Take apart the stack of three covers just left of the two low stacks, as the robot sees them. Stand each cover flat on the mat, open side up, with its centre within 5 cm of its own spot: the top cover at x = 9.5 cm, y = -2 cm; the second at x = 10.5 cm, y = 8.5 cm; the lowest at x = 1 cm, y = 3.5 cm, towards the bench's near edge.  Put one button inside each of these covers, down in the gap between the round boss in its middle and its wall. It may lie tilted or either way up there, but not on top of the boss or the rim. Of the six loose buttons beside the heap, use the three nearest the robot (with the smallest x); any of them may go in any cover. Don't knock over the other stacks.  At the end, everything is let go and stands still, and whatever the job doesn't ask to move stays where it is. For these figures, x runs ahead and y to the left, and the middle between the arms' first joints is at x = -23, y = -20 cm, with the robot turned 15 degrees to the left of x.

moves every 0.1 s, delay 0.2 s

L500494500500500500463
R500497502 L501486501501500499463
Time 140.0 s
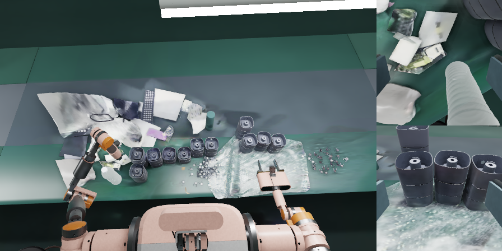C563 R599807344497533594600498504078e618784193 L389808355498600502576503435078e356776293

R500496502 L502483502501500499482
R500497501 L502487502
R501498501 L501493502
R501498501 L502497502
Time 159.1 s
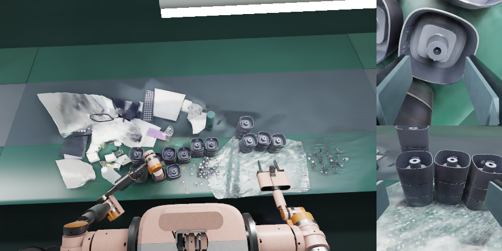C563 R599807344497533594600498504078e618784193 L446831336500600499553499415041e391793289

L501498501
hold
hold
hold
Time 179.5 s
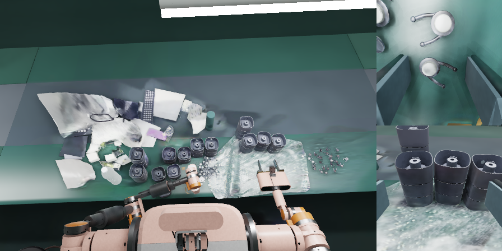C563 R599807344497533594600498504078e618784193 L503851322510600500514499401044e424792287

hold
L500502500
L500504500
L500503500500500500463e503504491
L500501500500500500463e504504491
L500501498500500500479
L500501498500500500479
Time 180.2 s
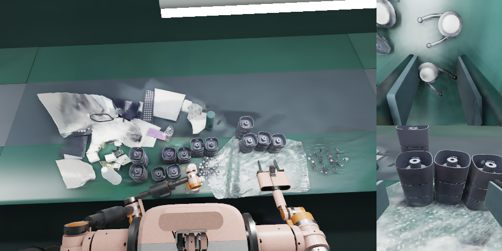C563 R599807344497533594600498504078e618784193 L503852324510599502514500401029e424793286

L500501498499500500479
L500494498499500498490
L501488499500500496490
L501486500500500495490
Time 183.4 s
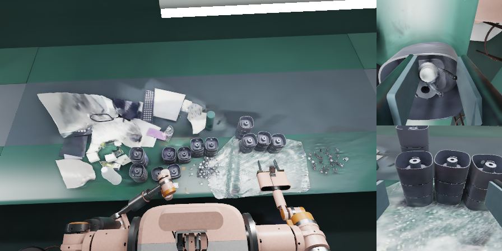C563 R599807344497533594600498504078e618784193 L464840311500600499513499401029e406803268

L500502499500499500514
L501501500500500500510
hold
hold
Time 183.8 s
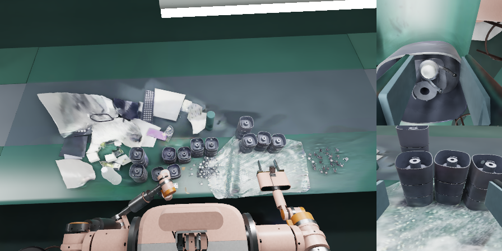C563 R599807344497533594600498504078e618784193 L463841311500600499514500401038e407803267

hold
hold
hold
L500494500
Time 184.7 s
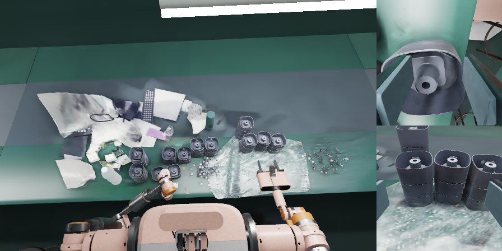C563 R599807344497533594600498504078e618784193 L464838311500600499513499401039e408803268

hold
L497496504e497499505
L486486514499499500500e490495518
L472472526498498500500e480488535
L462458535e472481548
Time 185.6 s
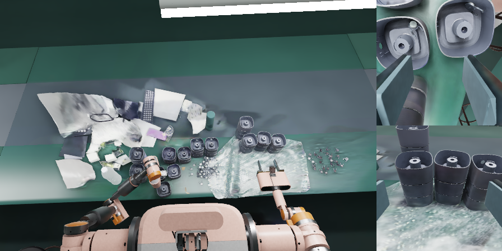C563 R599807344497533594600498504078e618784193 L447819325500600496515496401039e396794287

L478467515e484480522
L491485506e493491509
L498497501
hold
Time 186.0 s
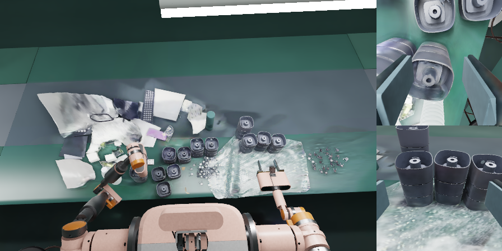C563 R599807344497533594600498504078e618784193 L435802333500600499514499401039e387784300

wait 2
R497502501499500501500e499501501
R489508503498499504500e497506506
R478516507495498508500e495511513
R465523510492497511500e492517521
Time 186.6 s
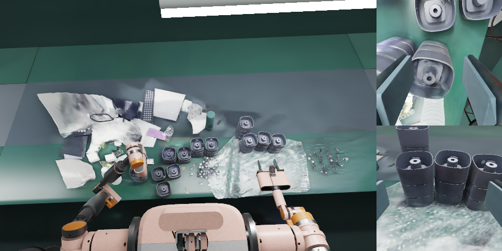C563 R598807345496534594600499505078e617785194 L435801333500600499514499401039e387784301

R451527512490496514500e490521528
R437529513488494516500e488524535
R425528513486492516500e486526543
R414526510484490516500e484526550
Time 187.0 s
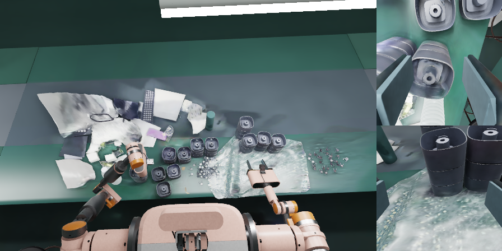C563 R582817348485544588598516508078e614792203 L435801333500600499514499401039e387784301

R405522506483487515500e484524556
R401517499481485513500e483522561
R401512491480483509500e482518566
R406508484481481505500e481513569
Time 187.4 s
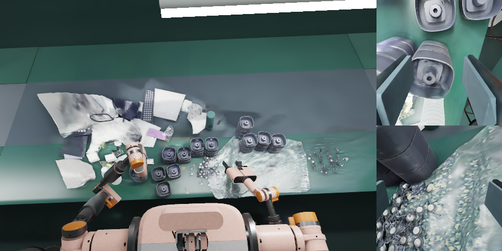C563 R547828349462560571590540515078e607801222 L435801333500600499514499401039e387784301

R416505477481480500500e482507570
R430504471482481495500e482502572
R445503469484482491500e483496570
R462504470485483487500e483490569
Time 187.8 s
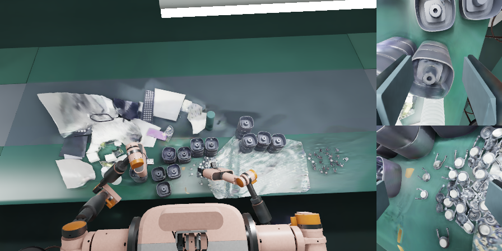C563 R508833337445576534584549524078e598805253 L435801333500600499514499401039e387784301

R479504473487484483500e483486567
R495503478490486480500e484482562
R507501485493489478500e486479556
R515499491495492478500e487478551
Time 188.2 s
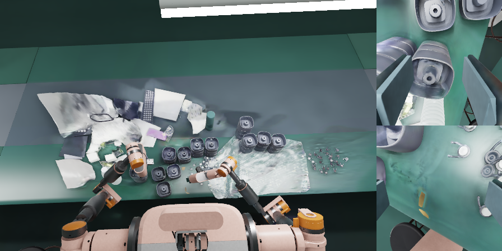C563 R499835325461592507587535534078e591801278 L435801333500600499514499401039e387784301

R520496496497494479500e489478544
R522495500498496481500e491479536
R520494503499497485500e493482528
R516495504500499489500e495487520
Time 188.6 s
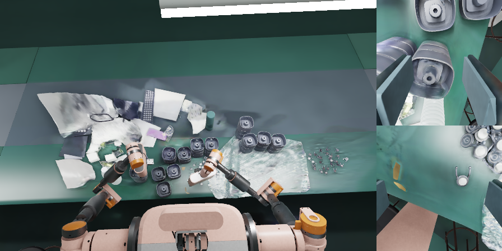C563 R507834322489599500591510541078e586793295 L435801333500600499514499401039e387784301

R509496503500500493500e497492511
R504498501500499497500e498496505
hold
hold
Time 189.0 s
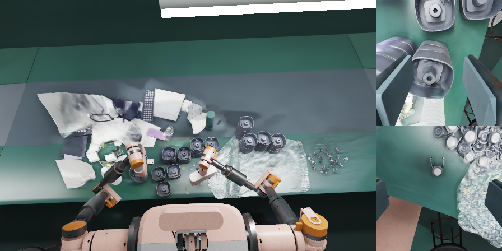C563 R511833323500600500591500542078e584789302 L435801333500600499514499401039e387784301

hold
hold
R500500500500500500460
R500500500500500500460
R500500500500500500473
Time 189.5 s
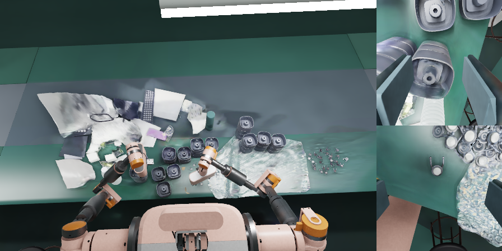C563 R511833323500600500591500542059e584789302 L435801333500600499514499401039e387784301

R500500500500500500490
R499500500500500500495
hold
hold
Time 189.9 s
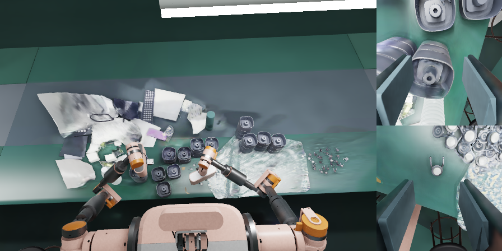C563 R511833323500600500591500542034e584789302 L435801333500600499514499401039e387784301

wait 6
R500517500e503505494
R500549499e508513482
R502557497e509515479
R503533496e505508488
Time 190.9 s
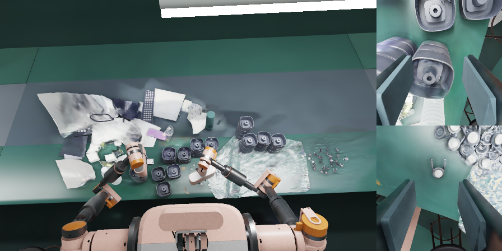C563 R510840323499600500590501543033e584790300 L435801333500600499514499401039e387784301

R502509497
hold
hold
hold
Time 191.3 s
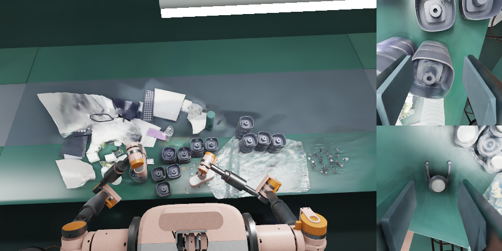C563 R511849322500600499590500543033e586793296 L435801333500600499514499401039e387784301

R499503501e500501499
R500509503e500502497
R500510503e500502497
R501505501e500501498
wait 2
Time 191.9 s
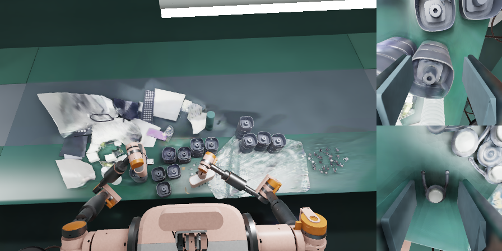C563 R511852323500600500591500542033e586793296 L435801333500600499514499401039e387784301

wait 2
R500502500
R500504500
R500503500500500500474
R500501500500500500474
R500500500500500500488
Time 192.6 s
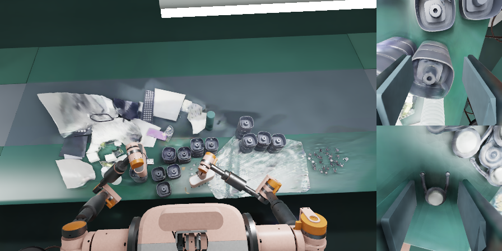C563 R511852323500600500591500543019e586794295 L435801333500600499514499401039e387784301

R500500500500500500488
R500500500500500500488
R500490500
R500480500
R500486500
R499495501
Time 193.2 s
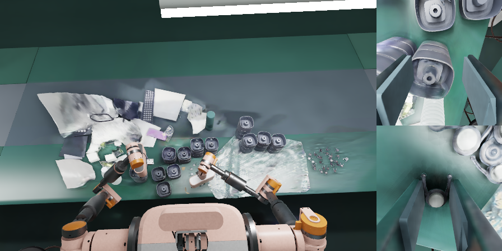C563 R511851323500600500590500543019e586794295 L435801333500600499514499401039e387784301

hold
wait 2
R491497505500497501490e496496506
R470491519500490504490e483485520
R446482534500482508490e470470535
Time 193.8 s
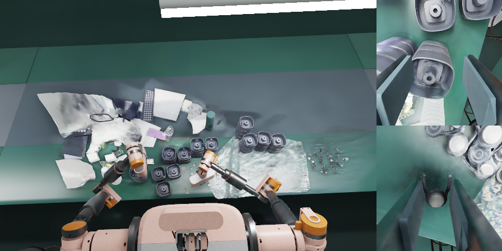C563 R511848324500600499590500544019e583790299 L435801333500600499514499401039e387784301

R431472544501479510490e461458543
R430466545503479510490e458452541
R440467539504483508490e464455533
R462476526503490505490e476469520
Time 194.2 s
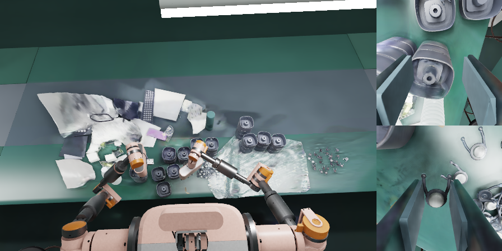C563 R485838338487599498573511568019e572779310 L435801333500600499514499401039e387784301

R485489512501496502490e490486508
R497498502
hold
hold
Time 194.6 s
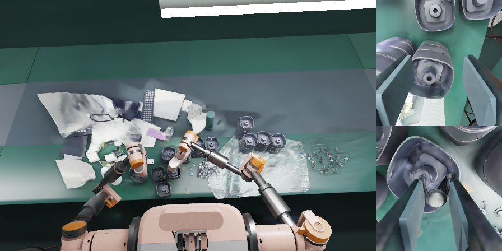C563 R474832344482598499565513575019e564770316 L435801333500600499514499401039e387784301

hold
R500515501
R501530501
R502524500e496516484
R502509499500501500514e496511488
R500500499500501501511
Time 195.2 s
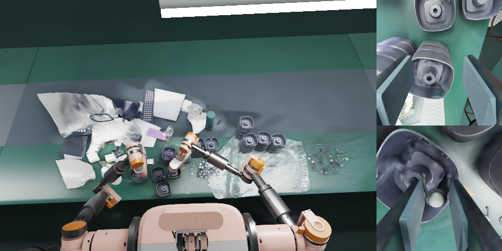C563 R476840345482598500565512575019e564772314 L435801333500600499514499401039e387784301

R499499499
hold
hold
hold
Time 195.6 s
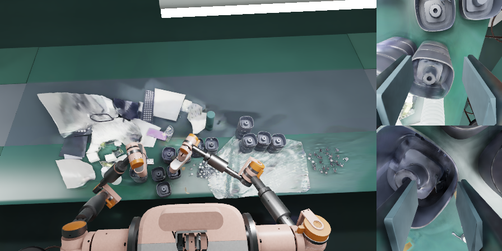C563 R475840345482598500565512575030e563774312 L435801333500600499514499401039e387784301

hold
R500494500
R500488500
R499467500500500507540
R499449500500500515540e524509500
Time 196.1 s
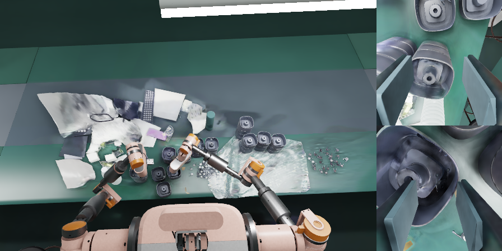C563 R475839344482598500565512575030e564774312 L435801333500600499514499401039e387784301

R500465502500500511529e516508498
R501489501500501503507
hold
hold
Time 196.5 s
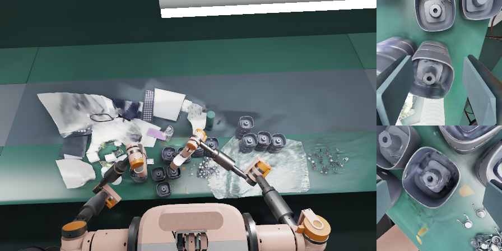C563 R475825345469595499564521574077e570776313 L435801333500600499514499401039e387784301

hold
hold
hold
hold
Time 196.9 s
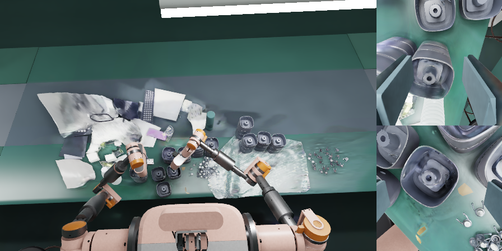C563 R475825345469595499564521574077e570776313 L435801333500600499514499401039e387784301

hold
hold
hold
hold
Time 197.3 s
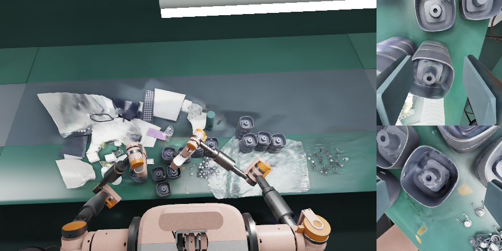C563 R475825345469595499564521574077e570776313 L435801333500600499514499401039e387784301

hold
hold
hold
hold
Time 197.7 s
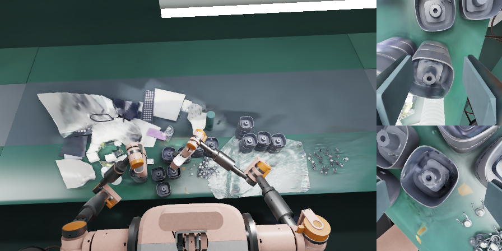C563 R475825345469595499564521574077e570776313 L435801333500600499514499401039e387784301

done
